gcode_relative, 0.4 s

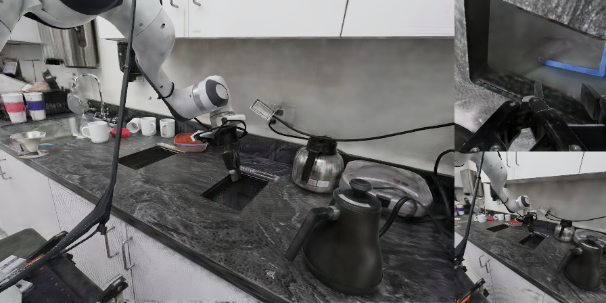R 615 -178 29, -18 -44 -88, 92 25 -31, 46. Camera 2 -500 379, 80 48 -35, 53 -85 6

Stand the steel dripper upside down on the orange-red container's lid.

G91 G1 X0.3 Y0.8 Z3.2 A0.0 B0.0 C0.0 S47.3
